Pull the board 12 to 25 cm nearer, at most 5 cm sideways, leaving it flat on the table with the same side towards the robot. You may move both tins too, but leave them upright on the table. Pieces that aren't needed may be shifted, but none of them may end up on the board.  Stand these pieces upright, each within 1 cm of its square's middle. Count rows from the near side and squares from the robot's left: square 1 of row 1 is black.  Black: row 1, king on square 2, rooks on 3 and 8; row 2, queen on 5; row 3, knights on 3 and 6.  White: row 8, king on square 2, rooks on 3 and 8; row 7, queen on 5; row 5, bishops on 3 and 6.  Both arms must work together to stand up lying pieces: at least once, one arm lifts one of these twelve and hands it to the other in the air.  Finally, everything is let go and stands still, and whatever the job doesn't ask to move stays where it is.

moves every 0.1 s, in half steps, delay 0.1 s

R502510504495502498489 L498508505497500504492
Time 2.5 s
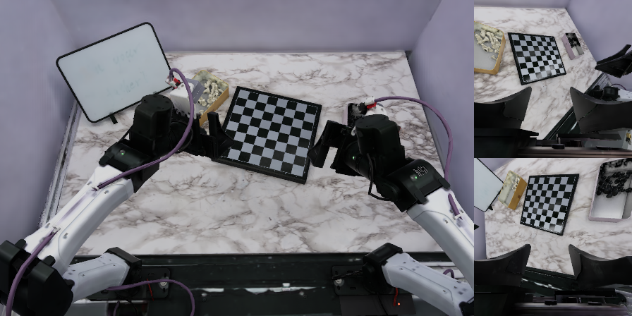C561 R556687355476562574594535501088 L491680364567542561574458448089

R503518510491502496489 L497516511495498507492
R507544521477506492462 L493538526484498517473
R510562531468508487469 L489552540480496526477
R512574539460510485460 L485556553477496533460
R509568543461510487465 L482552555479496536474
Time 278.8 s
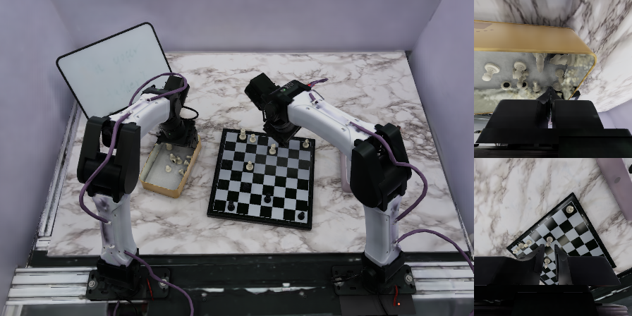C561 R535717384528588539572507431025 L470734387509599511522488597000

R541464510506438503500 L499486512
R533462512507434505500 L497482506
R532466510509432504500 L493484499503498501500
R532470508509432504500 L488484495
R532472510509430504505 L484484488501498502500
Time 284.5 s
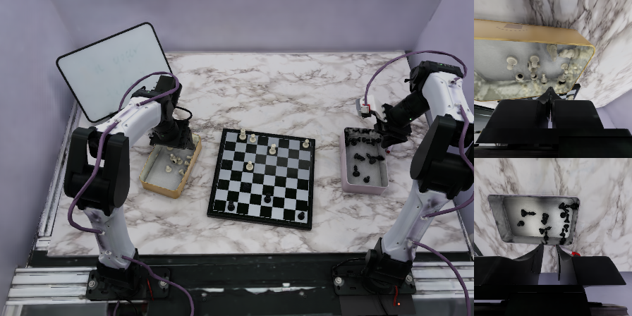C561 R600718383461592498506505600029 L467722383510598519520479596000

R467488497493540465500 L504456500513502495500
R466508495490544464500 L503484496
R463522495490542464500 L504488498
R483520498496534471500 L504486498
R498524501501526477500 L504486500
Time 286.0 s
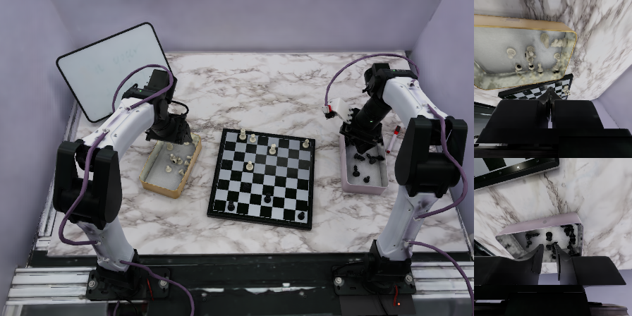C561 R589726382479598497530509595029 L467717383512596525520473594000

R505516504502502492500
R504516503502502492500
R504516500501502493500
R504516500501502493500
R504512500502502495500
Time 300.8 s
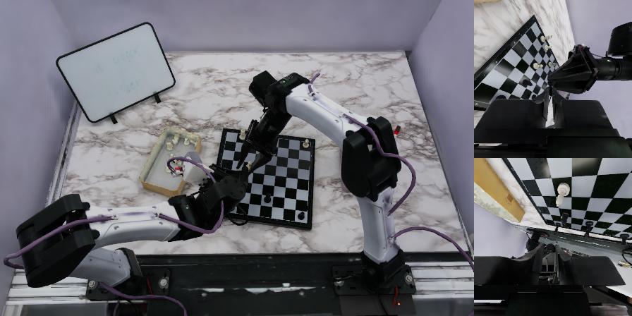C561 R507711357456585472587533464029 L506708354523542588544415529008

R550452521502504492500
R574478520506512481500 L511510499486500503492
R591502517509518470500 L521516500474500507492
R580508510510516472500 L522516499472500508492
R587510510513518468500 L521538498462502513492
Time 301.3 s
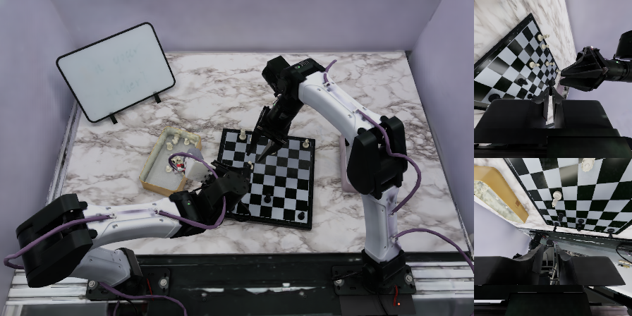C561 R515705363459588478586531460029 L508705355524544586542415532008

R590514516516522466500 L517560489454504520492
R577518513514520470500 L510558490458502518492
R586520520517524468500 L515558485453504518492
R587522528522526465500 L513558482450504520492
R576520523519522472500 L510554485456502519492
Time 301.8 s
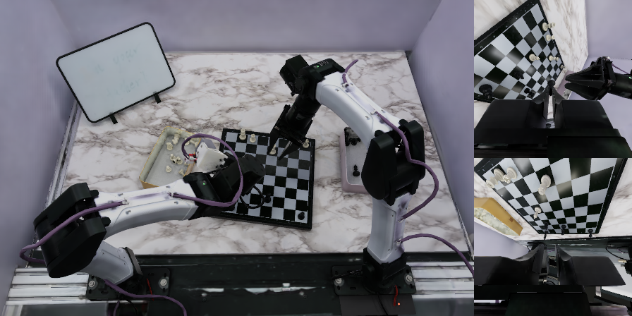C561 R530707366473596489585519451029 L515707356522563574547426549008

R583520528522524468500 L512554484453502518492
R588522533523526467500 L511558478450502520492
R577522525520522469500 L508552480456502519492
R585522527521526466500 L509552479453502518492
R591520531524526465500 L507554476450502520492
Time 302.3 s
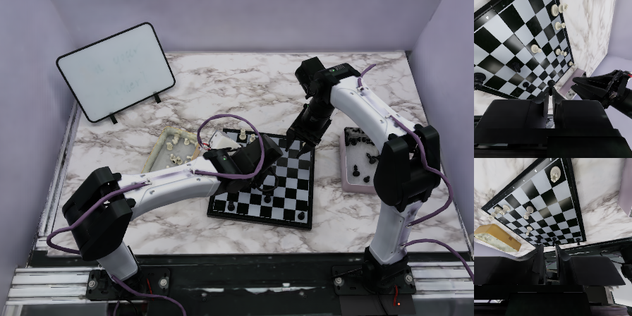C561 R541710370486599500582512443029 L520710357520578560550440562008

R581518525520524469500 L507548478455502517492
R590518529523526467500 L508550477453502518492
R593518534524528465500 L505554470448502521492
R582518527522524468500 L504546473454502520492
R588518530522526465500 L505548475451502519492
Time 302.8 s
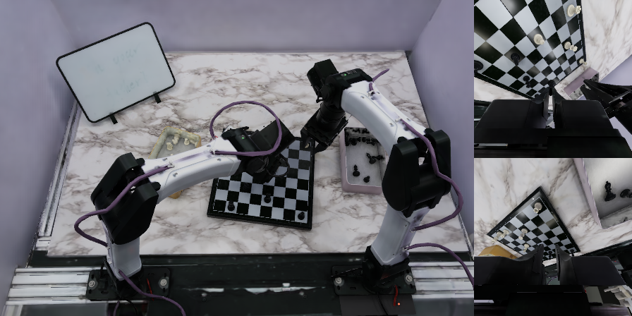C561 R554714374502599511575506434029 L526713358516590541554457572008

R594518532524526465500 L499550469448502521492
R585516527523524467500 L498544471453502518492
R584512526522524468500 L497546470456502519492
R577508525521522471500 L488546461458502520492
R571508523519520472500 L490540464462502518492
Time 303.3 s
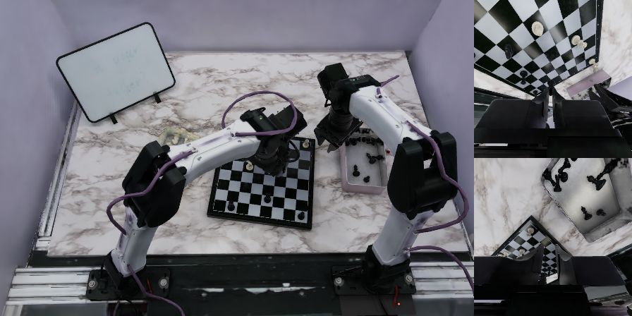C561 R567717379519596519567502425029 L531717358512597520557477579008

R567508519517518473500 L489538467466502518492
R558506515516516475500 L484536470471502518492
R545502508512512480500 L484536470476504515492
R536498504510510485500 L483538468480504513492
R530496502510508488500 L483540468482504514492
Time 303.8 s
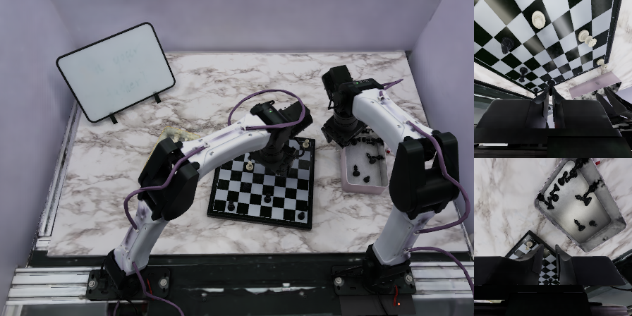C561 R572719381528593523562500422029 L533718357510599511557485580008

R528496501508508489500 L487544471484504513492
R526498498508506489500 L488550468484504513492
R524498499505506488500 L487548471486504512492
R521498498504506491500 L485542472486504512492
R514496501503504494500 L481540474486504512492
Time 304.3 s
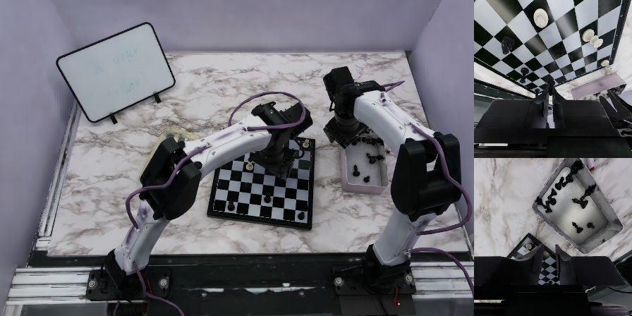C561 R575718381532592524561500421029 L533720357509599509558487581008

R509498500 L481540474487504514492
L481540474487502514492
L481540474487502514492
L482538475488502511492
L484526479490502510492
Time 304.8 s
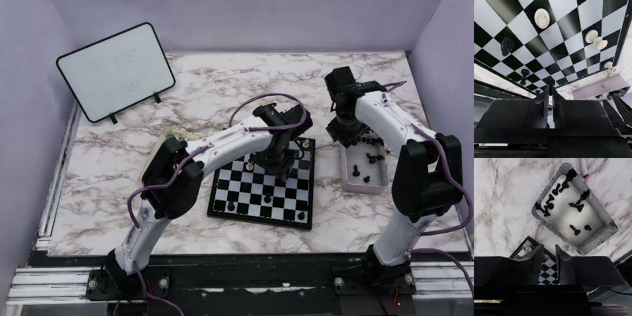C561 R576718381534591525560500420029 L532723356507600506558491581008

L489512483494502506492
L497500490
L500496496
L501496497
L500496500
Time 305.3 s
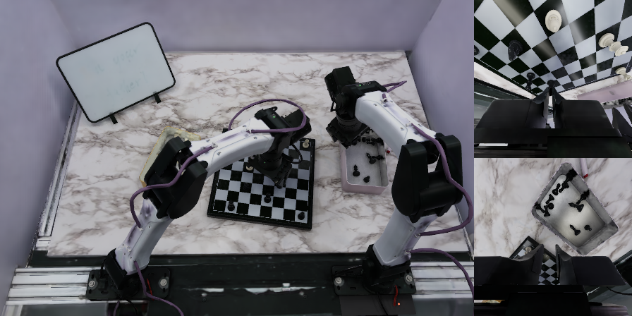C561 R576718381534591525560500420029 L531725354504600503559495580008

L500496500
L501496502
L501494502
L501494502
L501494502
L501494502
L501494502
L501496502
L501494502
L501496502
L501496502
L501496502
L501496502
R504498503502500504500 L504498498
R509496504504498507500 L504500495500502500492
R524488512510498515500 L507500492
R537476519518496522500 L508502489500504500492
R545472530527494529495 L507506487
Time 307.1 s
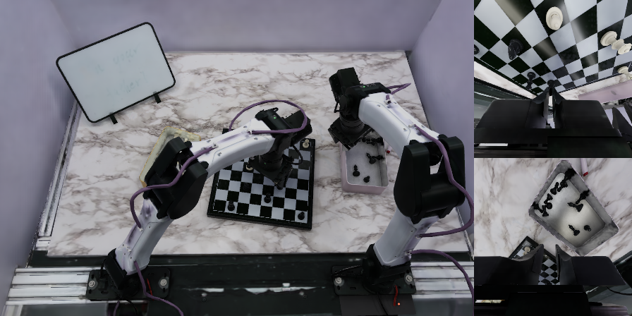C561 R578718381530592525559503419029 L531726353504600503560495580008

R547474536532490535495 L506508490499504503492
R543486543533486537500 L502514492
R535496545533484537500 L502518495497500504492
R518498542527482529500 L501518497
R508502541527482524500 L499524498496500505492
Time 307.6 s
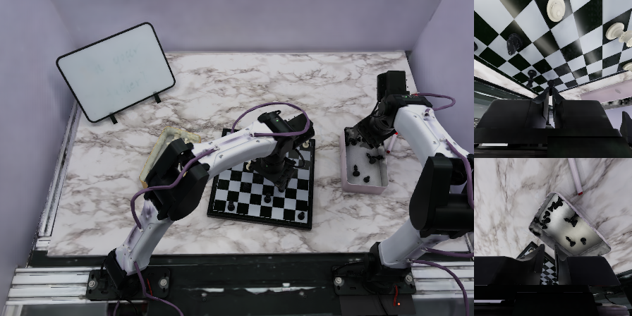C561 R590717383512592537555525420024 L532726351504600503561495579008

R503500539526484520500 L499528498497500506492
R504506534523486517500 L497530499497500506492
R504500529520490512500 L497530499495500507492
R498496530517490507500 L499530498495500507492
R492500527514490504500 L498530496495500507492
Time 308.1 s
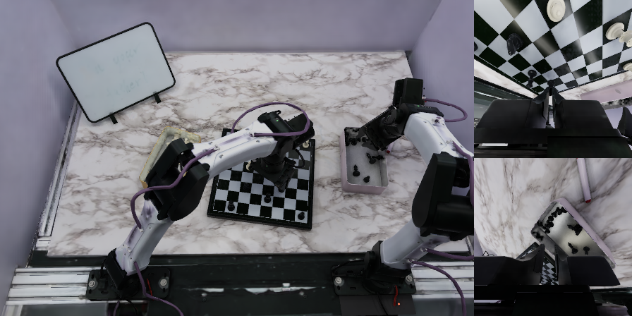C561 R592720386499589546555538426024 L532726351503600502561496579008

R491506521510492502500 L500526500496500505492
R490512519507492501500 L501522502
R489516517507494501500 L503520501
R492512518507494501500 L503512501
R493510517507494501500 L504502503
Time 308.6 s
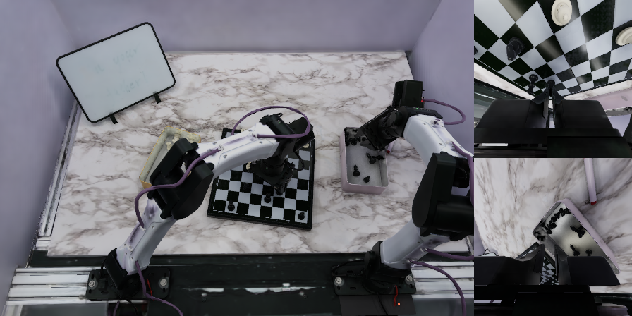C561 R591721386498588548556541428024 L531730351500600500561500579008

R493506517504494500500 L505496504
R495504516504494500500 L505496504
R495504516504496500500 L505496504
R495504516504496500500 L504496503
R494506514 L504498503
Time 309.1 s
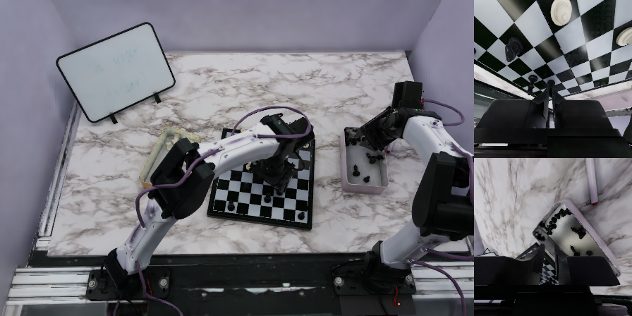C561 R591721387498587549556541429024 L531730351501600500561499579008

R496506509
R497502506
hold
hold
hold
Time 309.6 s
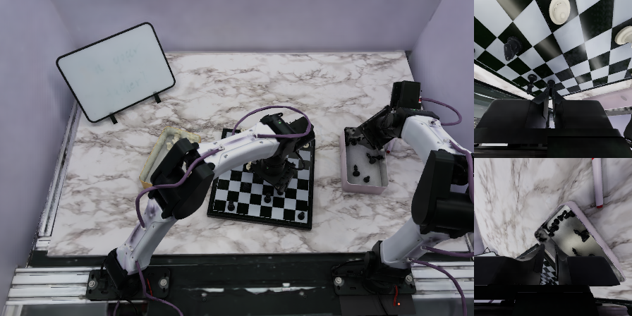C561 R591722388497587550558542430024 L532729351501600500561499579008

hold
R496504502498498501500 L500500500500500500521
R493510504 L500500500500500500521
R491516505496496500500 L500500500500500500521
R490516507494496501500
R490522510492496502500 L500484500504500498500
R491528516492498502500 L500470500506500494500
